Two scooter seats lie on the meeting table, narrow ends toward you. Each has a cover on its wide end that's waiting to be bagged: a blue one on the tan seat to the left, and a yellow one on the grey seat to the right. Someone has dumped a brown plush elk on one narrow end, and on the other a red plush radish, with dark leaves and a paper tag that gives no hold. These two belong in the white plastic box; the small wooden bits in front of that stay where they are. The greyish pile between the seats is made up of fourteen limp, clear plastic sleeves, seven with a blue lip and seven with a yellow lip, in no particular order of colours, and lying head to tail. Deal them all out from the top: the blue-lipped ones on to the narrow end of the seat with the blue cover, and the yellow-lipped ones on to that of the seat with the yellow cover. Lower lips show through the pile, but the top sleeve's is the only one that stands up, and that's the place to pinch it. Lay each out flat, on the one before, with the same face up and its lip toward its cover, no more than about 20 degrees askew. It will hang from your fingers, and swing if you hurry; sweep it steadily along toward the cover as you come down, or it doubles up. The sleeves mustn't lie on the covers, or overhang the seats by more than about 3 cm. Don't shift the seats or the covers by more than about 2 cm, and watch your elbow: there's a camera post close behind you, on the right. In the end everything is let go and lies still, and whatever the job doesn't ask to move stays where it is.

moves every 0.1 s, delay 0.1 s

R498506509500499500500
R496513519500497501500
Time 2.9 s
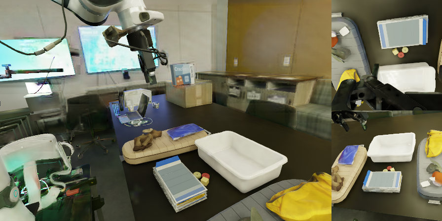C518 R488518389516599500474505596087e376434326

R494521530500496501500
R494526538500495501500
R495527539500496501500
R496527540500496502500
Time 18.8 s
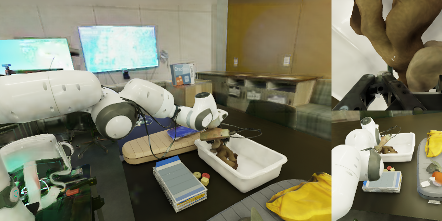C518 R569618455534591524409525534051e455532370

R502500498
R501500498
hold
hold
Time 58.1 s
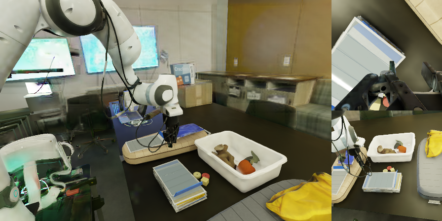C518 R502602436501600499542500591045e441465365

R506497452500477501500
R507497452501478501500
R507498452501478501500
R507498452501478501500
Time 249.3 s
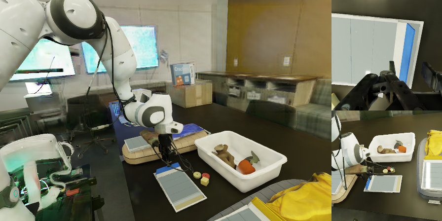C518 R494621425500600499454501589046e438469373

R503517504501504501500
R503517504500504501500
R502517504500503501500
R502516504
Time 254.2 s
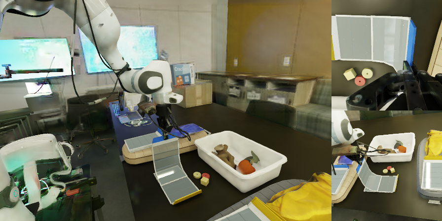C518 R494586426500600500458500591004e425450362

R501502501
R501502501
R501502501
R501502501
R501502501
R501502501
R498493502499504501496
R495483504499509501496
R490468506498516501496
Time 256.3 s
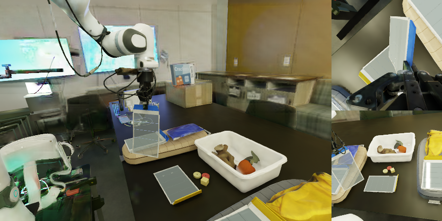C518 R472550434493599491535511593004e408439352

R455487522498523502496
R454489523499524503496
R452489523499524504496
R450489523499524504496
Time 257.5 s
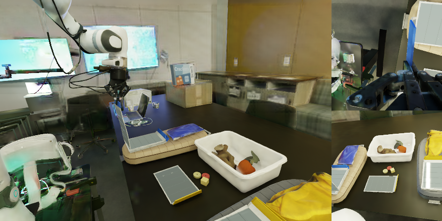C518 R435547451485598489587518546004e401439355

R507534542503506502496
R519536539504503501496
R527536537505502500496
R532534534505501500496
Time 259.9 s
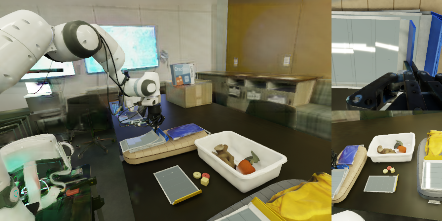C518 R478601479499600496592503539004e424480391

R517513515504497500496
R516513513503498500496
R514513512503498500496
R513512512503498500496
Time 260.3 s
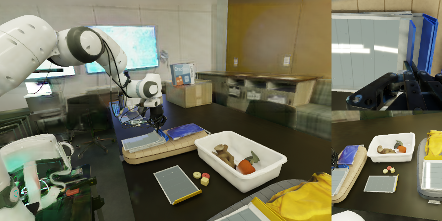C518 R481603481500600497592501539004e425483392

R513512511503497500496
R511510510503497500496
R510508509503497501496
R508506508503498501496
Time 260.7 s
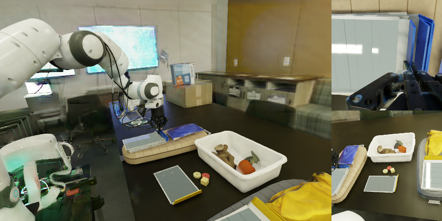C518 R483605482500600498592501539004e426486393

R508505508503498501496
R507505507503498501496
R506505507503498501496
R505505506502498501496
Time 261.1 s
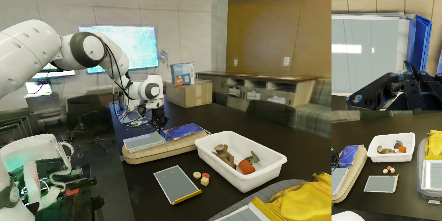C518 R484605483501600498592500540004e426487393

R502504505
R500503505
R498501504
R497500503
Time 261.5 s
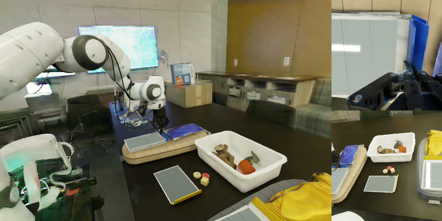C518 R486607484500600499591500541004e427489393

R497499502
R497499501
R497499501
R497500500
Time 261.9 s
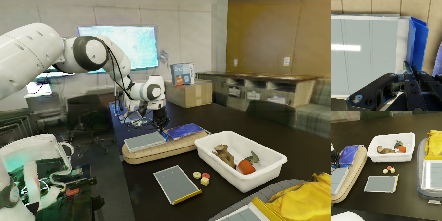C518 R486607484500600499591500541004e428489393

R498500500
hold
hold
hold
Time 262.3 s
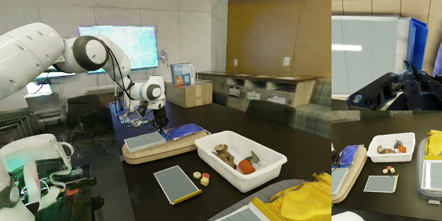C518 R485606485500600500591500541004e428489393

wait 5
R499499499500500500520
R499499499500500500520
R499487499500500500519
R500476498500500500509
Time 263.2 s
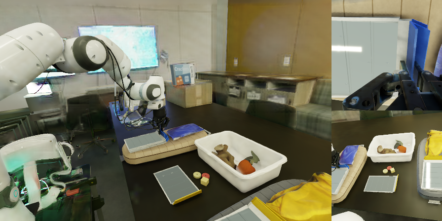C518 R485606485499600500591501541018e427489393

R503463490500494500522
R504454480499488500522
R507463463498485500521
R509475449497483501512
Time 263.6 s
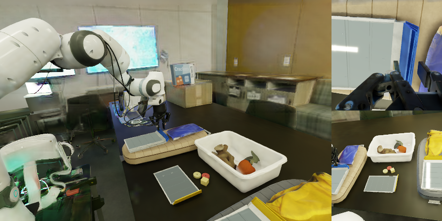C518 R486599486501600503588498547038e427484391

R509489440497483501500
R510498439497482500500
R509502440498481499500
R508503442498481499500
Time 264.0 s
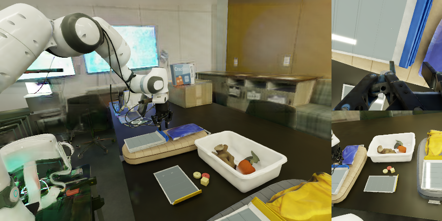C518 R491596472499600502580500560046e429475385

R508501443498481499500
R508500443498481499500
R509499444499481498500
R510499444499481498500
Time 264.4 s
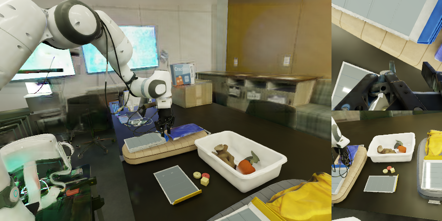C518 R494598458498600501568500573046e431470380

R509499444499480498500
R509499444499480498500
R509500445499480499500
R509500445498481499500
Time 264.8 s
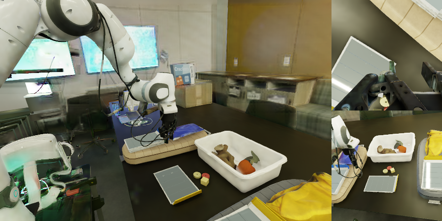C518 R498601444498600501553500584046e434465373

R510500446498481499500
R510500447499481498500
R510500448499480498500
R509500447499480498500
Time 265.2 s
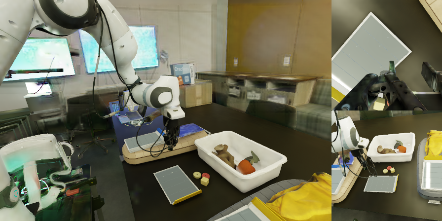C518 R502603430498600501538500593046e437462367

R509500448499480498500
R509499448499480499500
R510499448499480499500
R510499449499481499500
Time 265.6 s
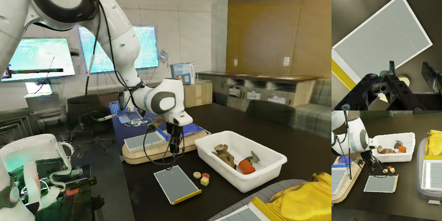C518 R506605416498600501520499598046e439460361

R510500449499481498500
R510501449498480498500
R509502450498480498500
R509502451499480499500
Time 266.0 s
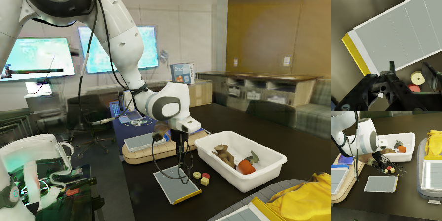C518 R510607402499600501503499600046e442459354

R509506452499480499500
R510510453499480499500
R509519458499480499500
R508527464499480499500
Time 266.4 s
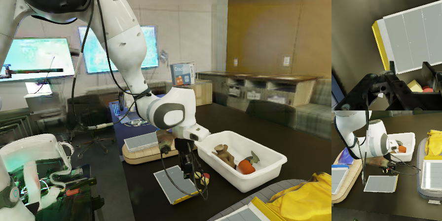C518 R513610388499600501485499599046e445460348

R506535476499482499500
R504537485499483499500
R503534492500485499500
R505524496500489499500
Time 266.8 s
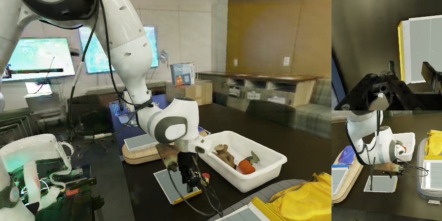C518 R513618380499600500469499595046e450464345

R508519497499493499500
R510516498499495499500
R510515498499495499500
R509515498499496499500
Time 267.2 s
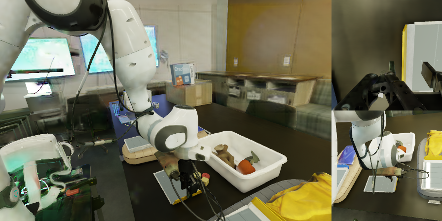C518 R513624380498600501463499593046e453468346

R509514497499496499500
R509514496499496498500
R509513496499496498500
R509513495499496498500
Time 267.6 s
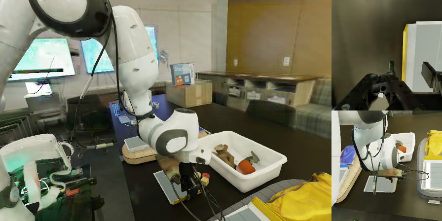C518 R513627381498600501462498593046e454470346

R509510495498497499500
R509507495498497499500
R509505495498497499500
R509503494498497498500
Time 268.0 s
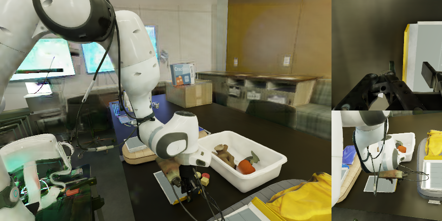C518 R513629381498600501462498592046e456472346

R508503494498497499500
R508503494498497499500
R506503495
R504503497
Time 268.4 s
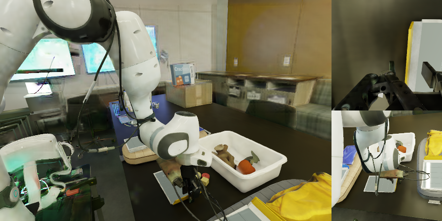C518 R514630380499600500460499591046e456473346

R502502498
hold
hold
R498498500
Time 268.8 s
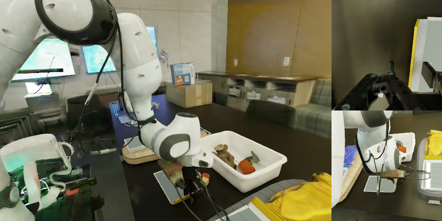C518 R515631379500600500458500591046e456473346

R498498500
R498498500
R498498500
R498498500
R498498500
R499498500
R499498501
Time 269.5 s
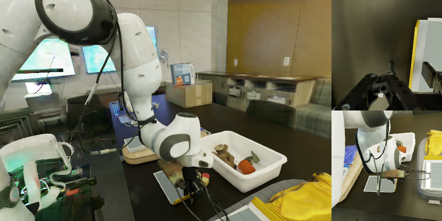C518 R515631379499600500459500591046e457474346

R499498501500501500460
R499499501500500500460
R499499501500500500460
R499500500500500500467
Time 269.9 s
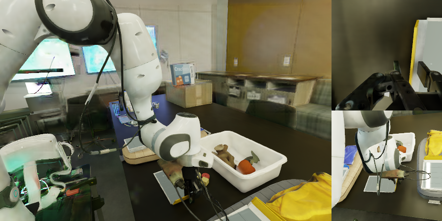C518 R515631379499600500459500591028e456474346

R499500500500500500477
R500499499500500500487
R500492499
R500486499
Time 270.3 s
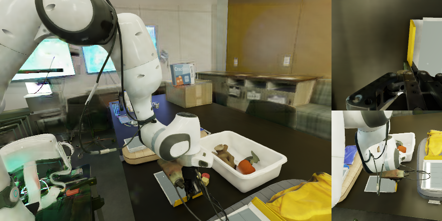C518 R515631380499600500459500591004e456473346

R500470499
R499456498
R497440497
R494430495
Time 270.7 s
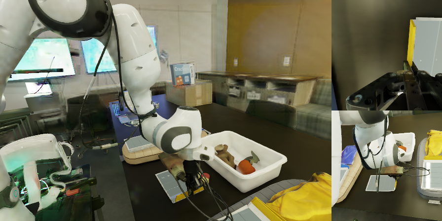C518 R517623381499600499459501591004e454469345

R491424495
R489422495
R488426495
R488431496
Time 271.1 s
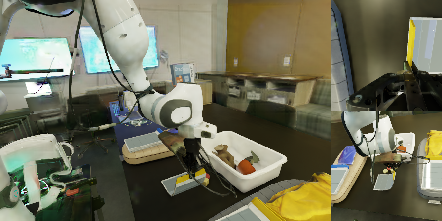C518 R518602380500600498460502592004e444456341

R488453496
R489474498503498501496
R490492499503498501496
R491501500503498501496
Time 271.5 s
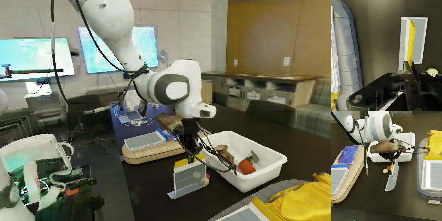C518 R517587379500600497461503592004e435448339

R493503501503498501496
R495501502503498501496
R498499503503498500496
R500498503
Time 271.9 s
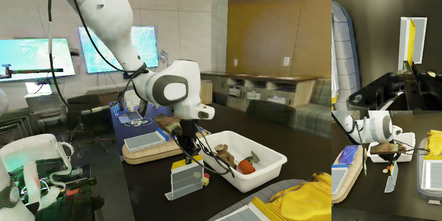C518 R515588379498600498460501592004e435448338

R501498502
R501498501
hold
hold
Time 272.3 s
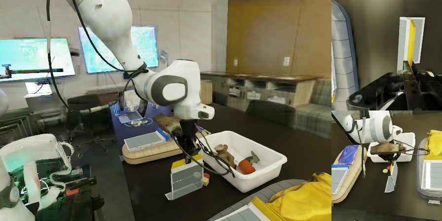C518 R515588379499600499459500591004e434448338

R500491497501496500496
R500483494501491501496
R498469489501485502496
R496459484500480503496
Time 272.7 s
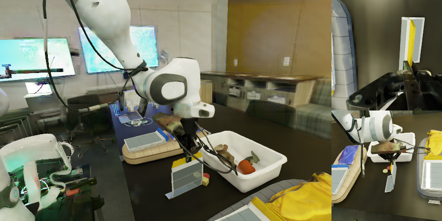C518 R516585379500600501454499589004e432446337

R493451480499476505496
R492448479499475505496
R491447479500474506496
R492447479500474506496
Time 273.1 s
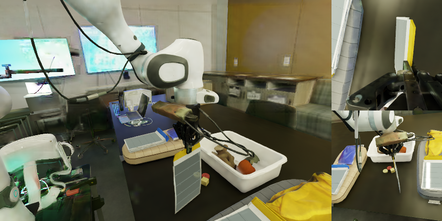C518 R515573374497600502434496575004e425442334

R493448478500473506496
R494449476500473506496
R494454472501474506496
R494458468501474506496
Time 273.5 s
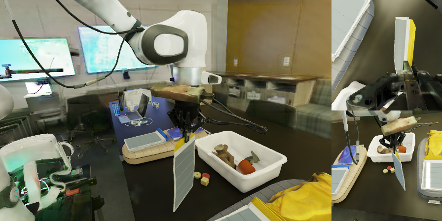C518 R512558367493600501416493554004e416438332

R494466463501475505496
R494471460501476505496
R494478457501477505496
R493483456501477506496
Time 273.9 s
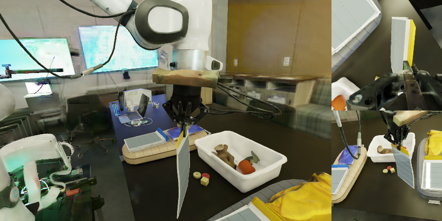C518 R510549356489599499405490530004e410436331

R492487455501477506496
R491490454501477506496
R491491453500477505496
R490492451500476505496
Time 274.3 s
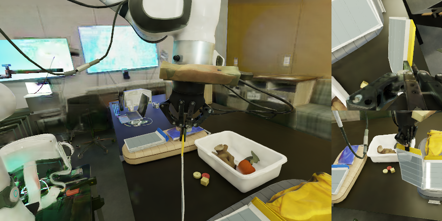C518 R508546343485599499401486506004e407435329

R492494449499476505496
R494495447498476505496
R501502449498477504496
R507508451498478504496
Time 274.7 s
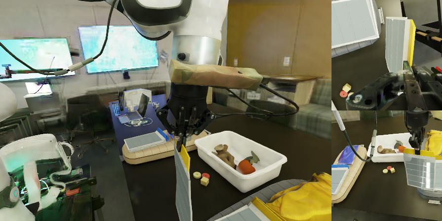C518 R506546330483599497403483481004e406435328

R517517461498485503496
R526526470498491501496
R537532482498495499496
R543535490498497499496
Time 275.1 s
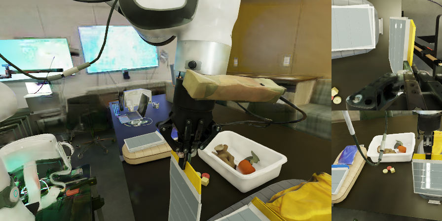C518 R507550320483598496407482467004e410435326

R547535497498498498496
R549534501
R549534505498500498496
R549534508498500498496
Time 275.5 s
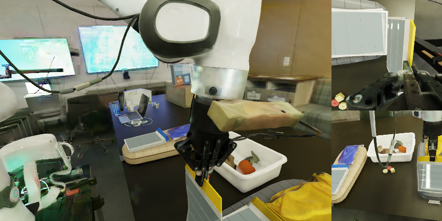C518 R516560320485599497407485465004e420439324

R548536508498501498496
R548536508498501498496
R548536508497502497496
R548537509497502497496
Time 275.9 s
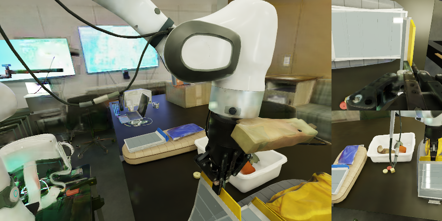C518 R526569324488599499408489464004e430444323

R548537510497502497496
R548538510497502497496
R549539510497502497496
R549540509497502497496
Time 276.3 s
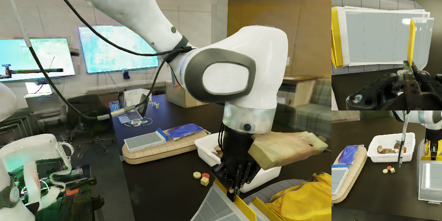C518 R536578327492600500407492464004e439451322

R549541509498502498496
R549542509498502497496
R549542509497502497496
R549543510497502497496
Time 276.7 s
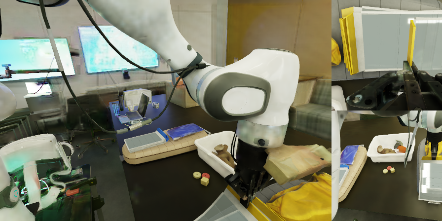C518 R546587331494600501407495464004e448459322

R539533507497502498496
R537532507497502498496
R534530505496502498496
R533529505496502498496
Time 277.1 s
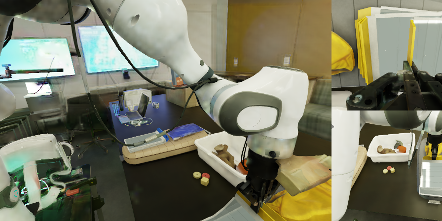C518 R554595334496600502407497464004e455467322

R526526503496501498496
R524525502496501498496
R523523501496502498496
R522522500496502499496
